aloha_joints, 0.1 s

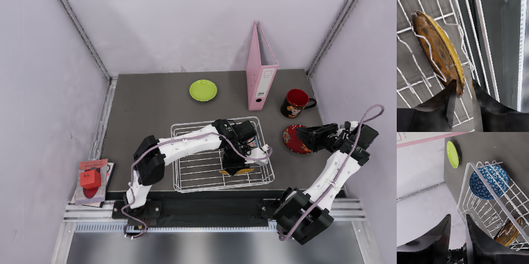R joints -47 55 51 -50 -53 42, 237 -340 246, 81 30 -50, -47 -17 -86, 21. L joints -65 117 104 -63 26 30, 125 -96 138, -32 -39 -87, -94 20 26, 22. Camera -154 16 964, 48 3 -88, 0 -100 -3
[-1.142, 2.035, 1.808, -1.106, 0.460, 0.523, 0.26, -0.812, 0.959, 0.883, -0.872, -0.927, 0.727, 0.24]

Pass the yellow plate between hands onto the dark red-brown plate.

[-1.145, 2.038, 1.777, -1.084, 0.447, 0.507, 0.26, -0.812, 0.959, 0.883, -0.872, -0.927, 0.727, 0.25]
